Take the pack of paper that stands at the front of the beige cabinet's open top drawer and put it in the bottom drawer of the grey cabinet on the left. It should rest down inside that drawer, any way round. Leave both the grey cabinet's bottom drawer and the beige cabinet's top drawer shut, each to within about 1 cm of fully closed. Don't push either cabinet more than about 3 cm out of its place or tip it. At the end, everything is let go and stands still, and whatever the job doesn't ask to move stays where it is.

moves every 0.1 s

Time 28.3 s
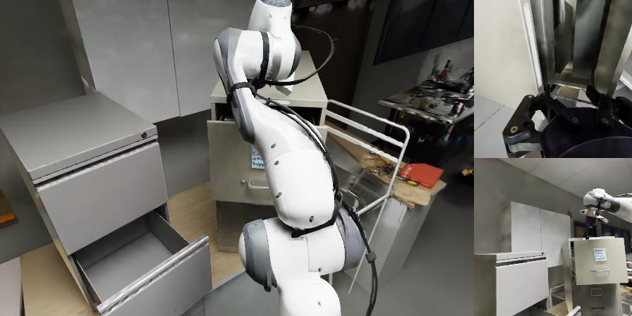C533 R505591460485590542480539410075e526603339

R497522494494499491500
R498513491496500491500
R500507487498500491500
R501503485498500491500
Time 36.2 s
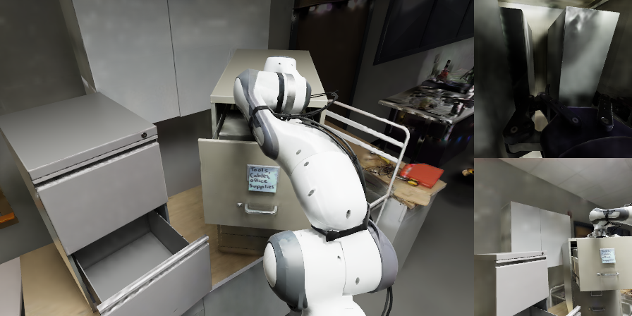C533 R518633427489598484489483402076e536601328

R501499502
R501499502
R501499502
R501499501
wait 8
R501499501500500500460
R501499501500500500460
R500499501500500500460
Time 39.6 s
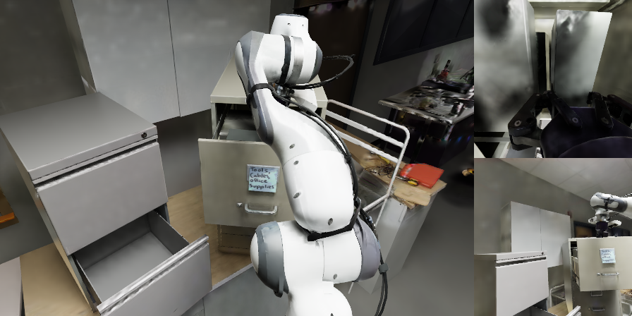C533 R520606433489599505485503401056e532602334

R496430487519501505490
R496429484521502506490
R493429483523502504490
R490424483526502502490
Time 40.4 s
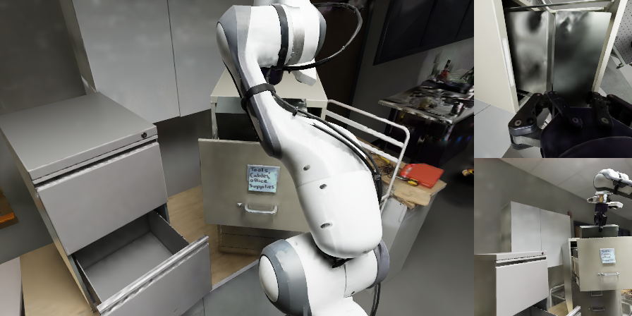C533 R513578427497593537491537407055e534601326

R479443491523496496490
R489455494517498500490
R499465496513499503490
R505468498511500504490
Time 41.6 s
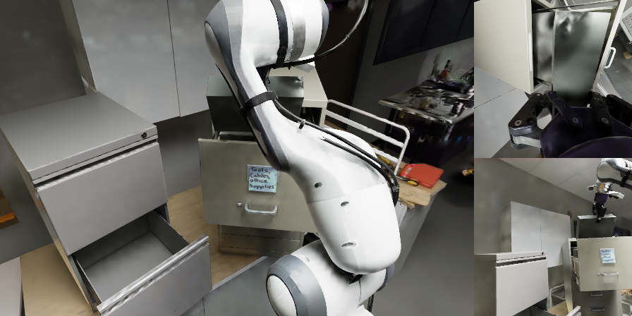C533 R509564424497584553494553416055e536600321

R498505505
R500504504
R501502502
hold
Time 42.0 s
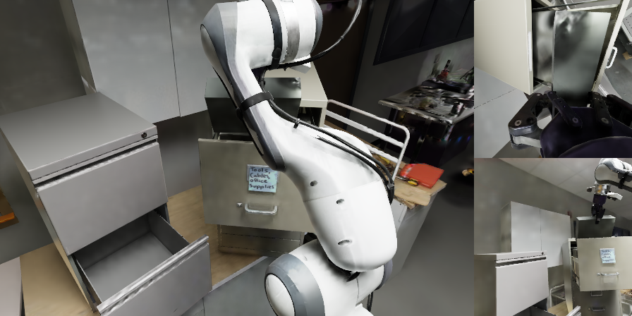C533 R508566426498585553494553415055e535600322

R502499499
R502499499
R487499496500495500490
R473500493500490499490
R458500490500485499490
R463501491500486499490
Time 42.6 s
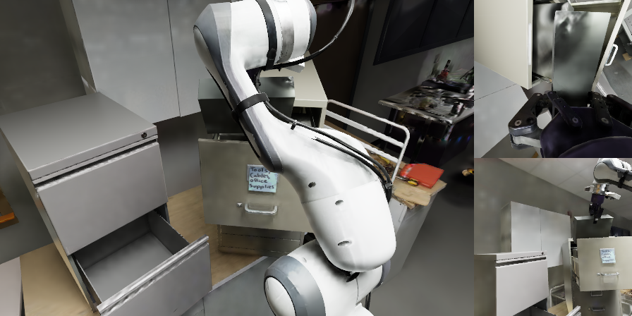C533 R502565424495584553500554416055e534600321

R459502491500485499490
R457503492500484499490
R453503491500482499490
R462503493500485499490
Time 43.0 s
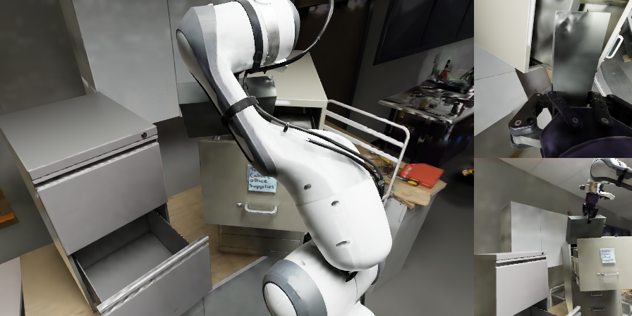C533 R490565422490584553512554417055e533600321

R460503492500484499490
R459503492500483499490
R453502490500481499490
R463502492500485499490
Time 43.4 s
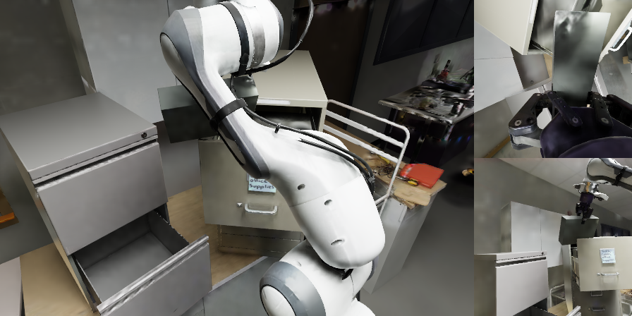C533 R481566420484584552523555419055e532600322

R461502492500485499490
R458501492501484499490
R453500490501482499490
R462500492501485500490
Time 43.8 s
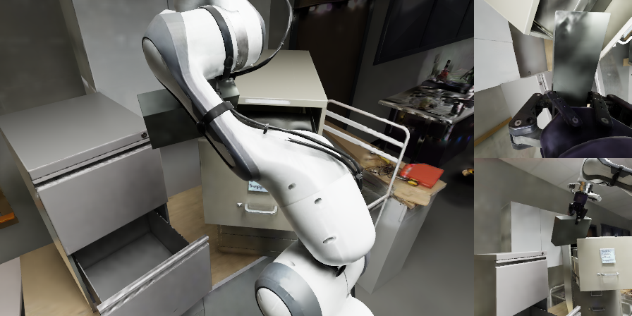C533 R467567417478583551535555424055e529600323

R461503491499486500490
R461506491499485499490
R460508491498485499490
R458515490497486498490
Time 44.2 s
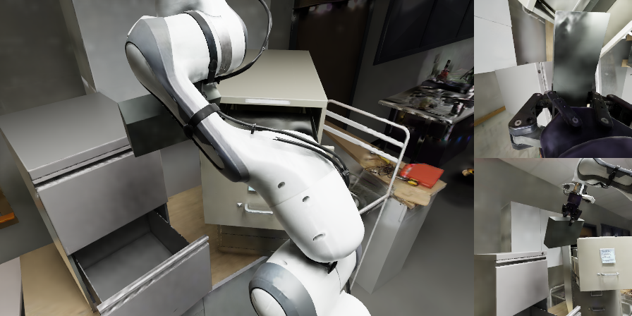C533 R457570415474584547545554429055e527600324

R459521490495487498490
R464523490494489498490
R469530491492491497490
R474536491491493496490
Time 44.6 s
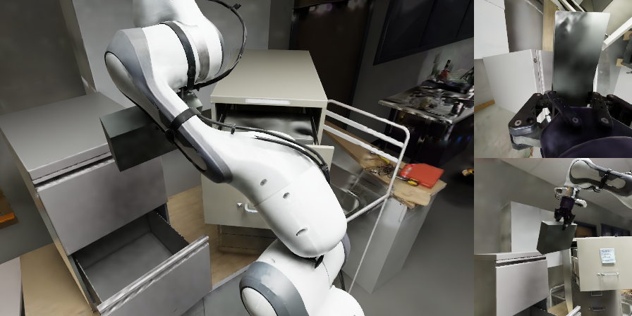C533 R446577413473587541552549430055e523601325

R477540490490494496490
R480544489489495496490
R483546488488496496490
R484546487488497496490
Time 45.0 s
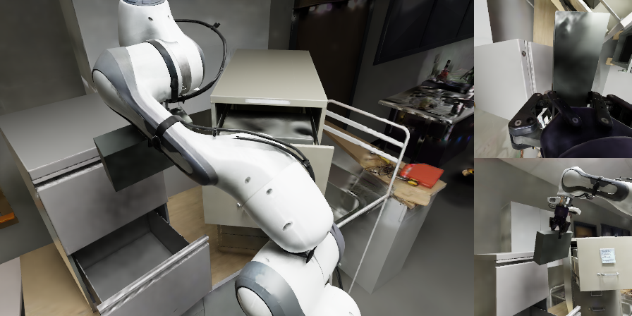C533 R440590413478592532558539428055e521601326

R490533488490498498490
R491534488490499499490
R491536487490499499490
R491542486489499499490
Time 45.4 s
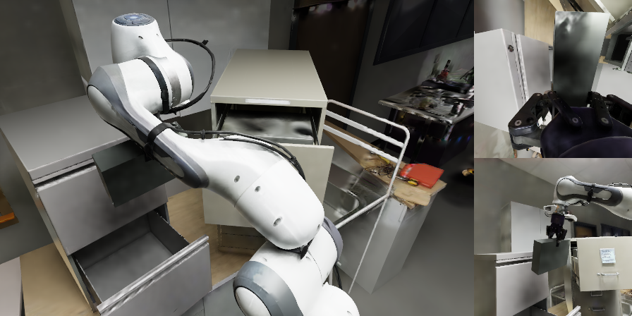C533 R436601413481595526560532426055e521601326

R494533486491499500490
R496535486491500500490
R497537485490500500490
R498542483489500500490
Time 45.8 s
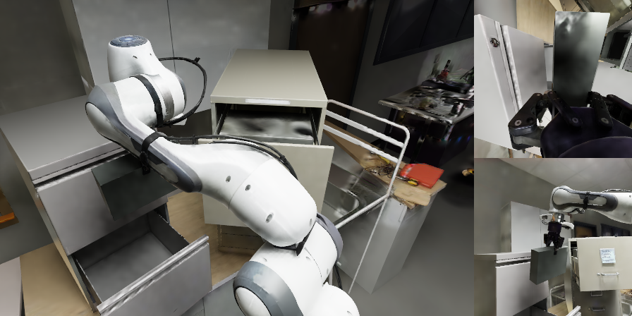C533 R432613413484596521561526425055e521601326

R501533483490500500490
R502534483490501500490
R502536483490501500490
R501541482489501500490
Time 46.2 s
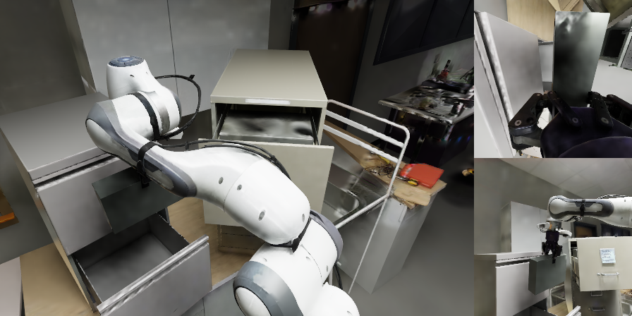C533 R430625413486598516561521423055e521601326

R503531482490501501490
R503533482489501500490
R503535483489501500490
R502540483488501500490
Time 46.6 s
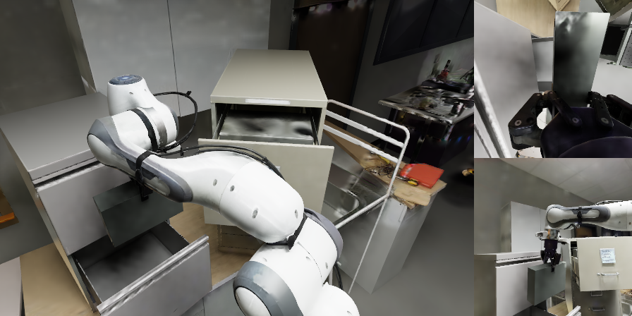C533 R428636412488599511561516422055e520601326

R503531485490501500490
R503533486489501500490
R502535486489501500490
R501540486489501500490
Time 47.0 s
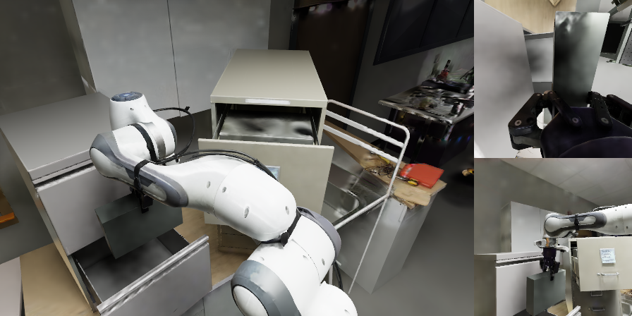C533 R427646412489599507561512422055e520601327

R503530486490501500490
R503533486491501500490
R503534486491500500490
R503539486491500501490
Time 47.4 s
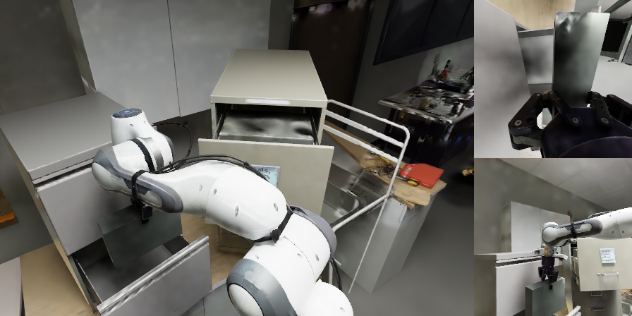C533 R424659412490599504561509421055e518602328

R505529485491500501490
R506532486492500501490
R506534486492500501490
R506538486493500501490
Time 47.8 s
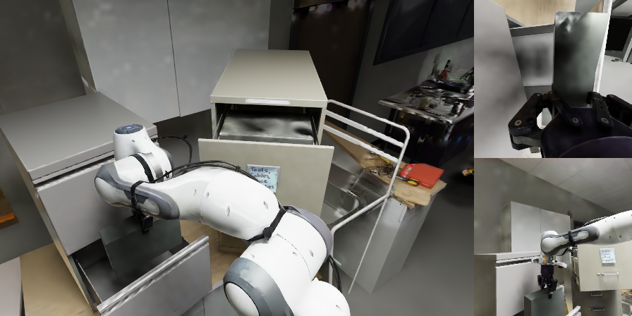C533 R423669413490600502560508421055e517602329

R507529485492499501490
R507532486493499501490
R507534486493499501490
R506536486493500501490
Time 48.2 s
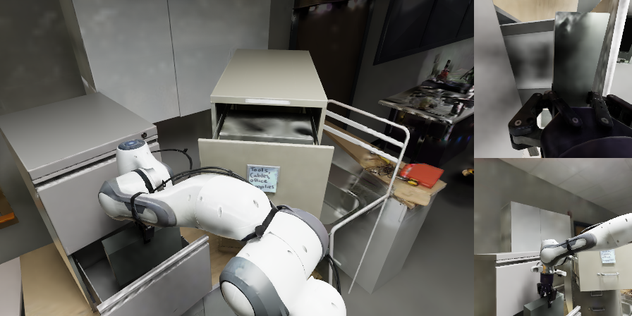C533 R422681414490600502561508421055e515603330

R508529485493500501490
R508526485493500501490
R508521485493500501490
R508517485493500501490
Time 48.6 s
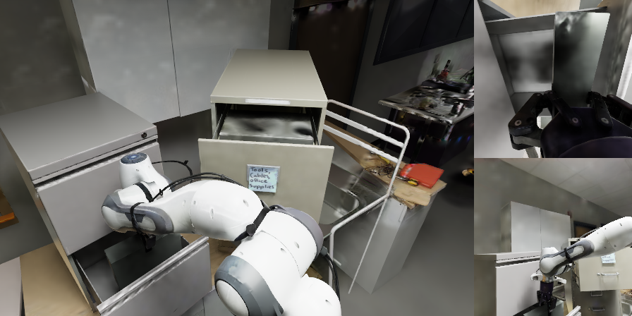C533 R421692414490600502561508421055e513603331

R508514485493500501490
R508511485493500501490
R508508485493500501490
R509506485493500501490
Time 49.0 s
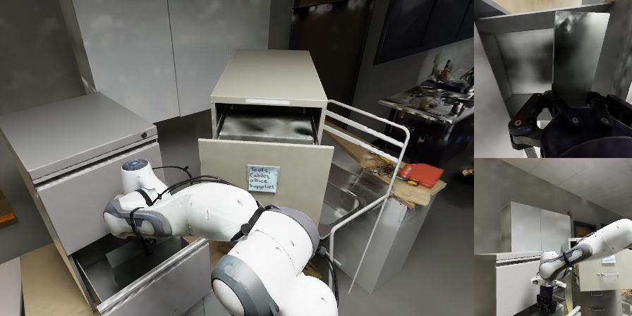C533 R421697415490599502561508421055e512604332

R509505485493500501490
R509505484493500501490
R509505484493500501490
R509502484493500501490
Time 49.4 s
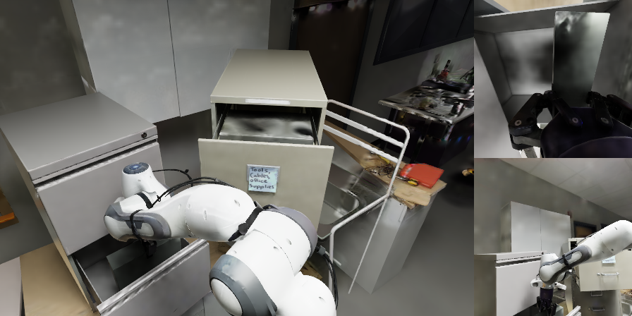C533 R421700415490599503561508421055e511604332

R509500484493500501490
R509497484493500501490
R510495484493500501490
R510495484493501501490
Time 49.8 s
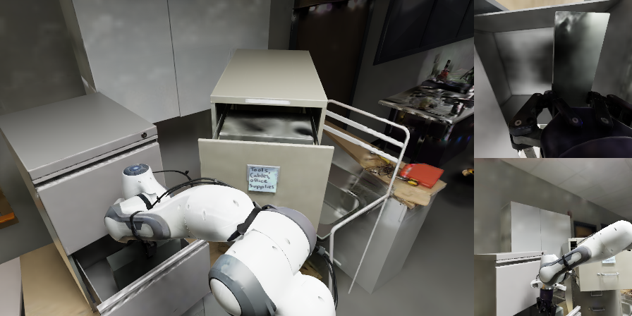C533 R420701415490599503561508421055e511604332

R510495484493501501490
R510495484493500500490
R510494486495500499490
R508494489497500499490
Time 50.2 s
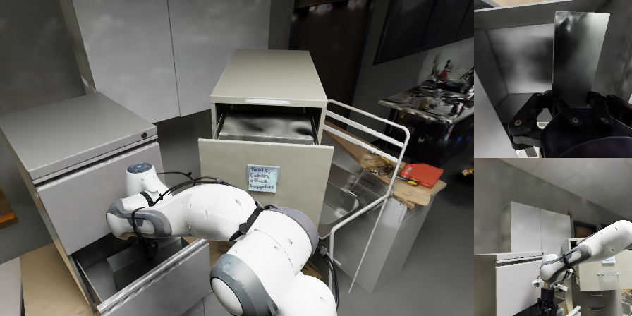C533 R422701413489599498561505421055e511604332

R505495493
R503498496
hold
R500502501
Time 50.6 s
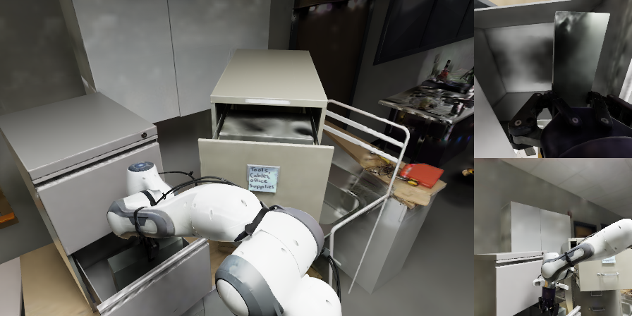C533 R423699410489599496561504421055e513603331

R499502502
R498502502
R495516506500500499490
R492530509500499498490
R491532510
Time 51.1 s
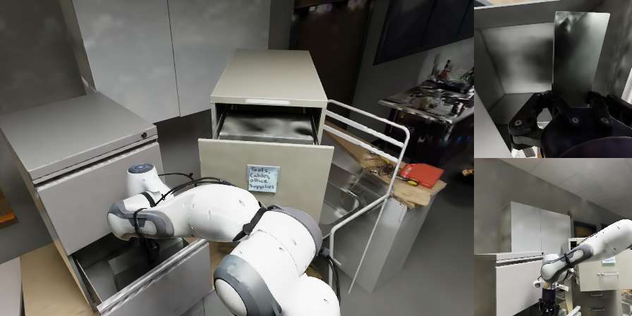C533 R423702410491599496561502421055e512604332

R491541510
R492546509
R493547507
R495546506
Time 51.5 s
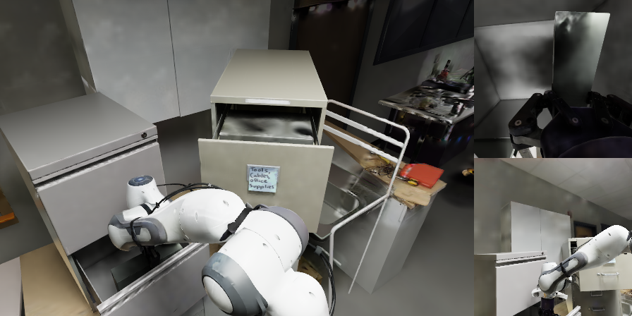C533 R422714411492600495561501421055e507606335

R496542505
R497538505
R497530505
R497523504
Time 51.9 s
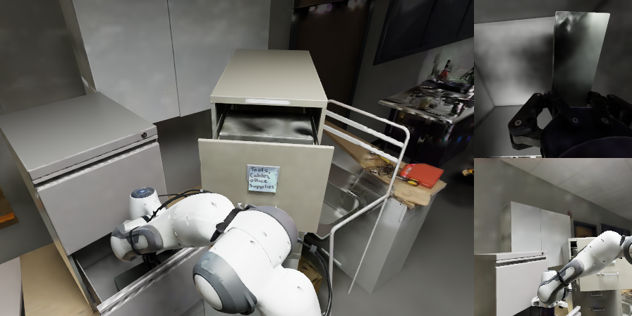C533 R422725411492600495561501421055e503608337

R497517504
R498514504
R498510504501498501524
R498508504501498501524
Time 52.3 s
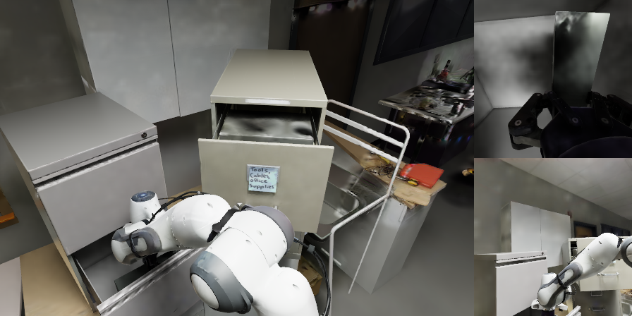C533 R422727412492600495561501421055e502609338

R499506503501498501524
R500506503501499500516
R503512500500499499508
R506519497
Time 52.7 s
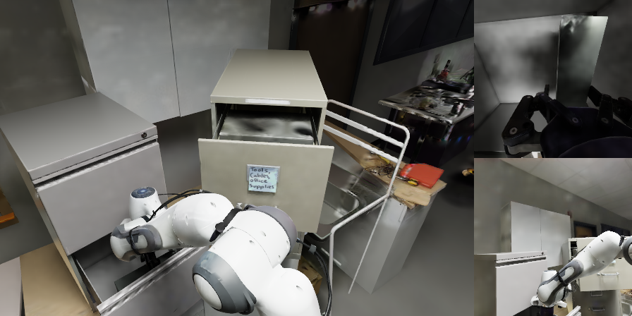C533 R420724413489599497561505421079e503608338

R507522497499499497500
R505520498
R503515500
R500508501
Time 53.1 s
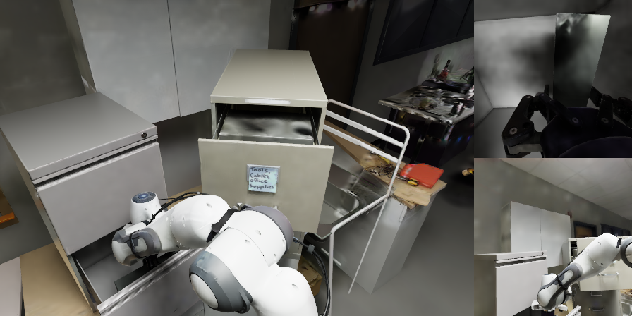C533 R422729412492600496562502422079e501609339

R499502501
R499498501
R499481501
R500465500
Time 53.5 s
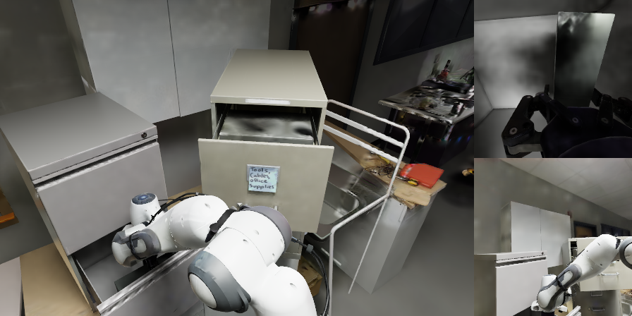C533 R421729413491600497562503422079e501609339

R501447500
R503433498
R505424497
R507420497
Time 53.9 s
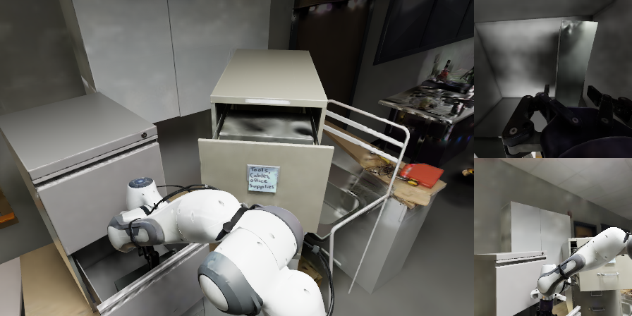C533 R419712413489599497563504423079e506606335

R507419497
R507420498500502497500
R507444499500502497500
R507468499500502497500
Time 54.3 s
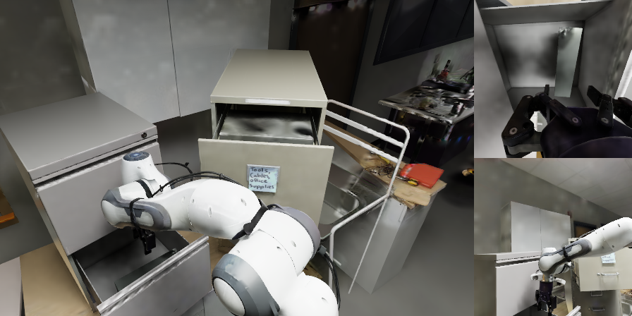C533 R420692413488599497564505423079e512604332

R507488499499502496500
R507498499499502496500
R506500500499502496500
R505499500500502496500
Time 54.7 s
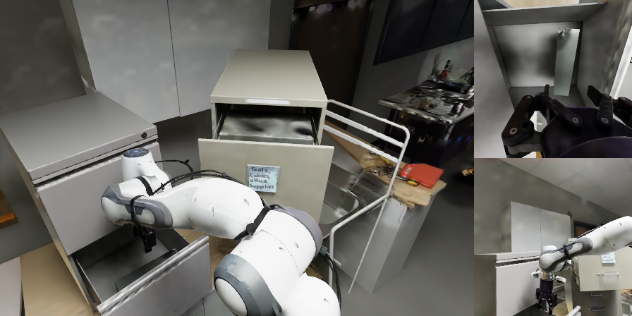C533 R421689412489599496564504423079e513604332

R503499501500502497500
R501498501
R500498502
R499499502
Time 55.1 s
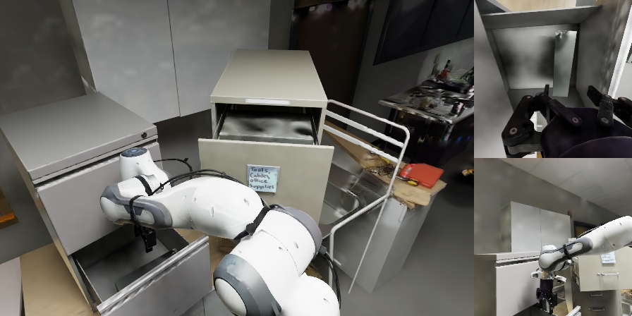C533 R421689412491600496563503422079e513604332

hold
hold
hold
hold
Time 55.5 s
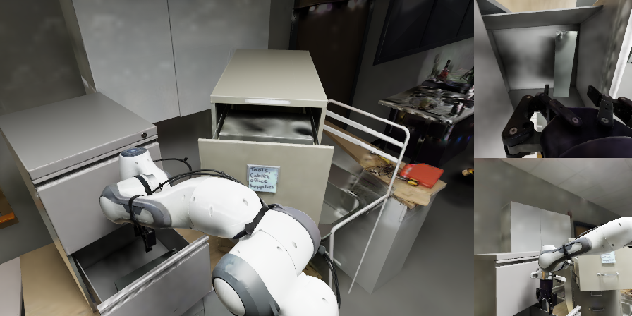C533 R421689413491600496562503422079e512604332

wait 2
R506493488505499500500
R511486476509498500500
R516479465513497501500
R520482453512498504500
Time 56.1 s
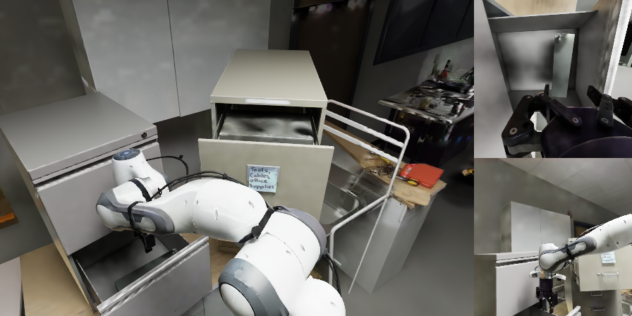C533 R422685409494600504564507423079e516602328

R524489447510499506500
R528497444508500507500
R524502457506500506500
R524505457505500506500
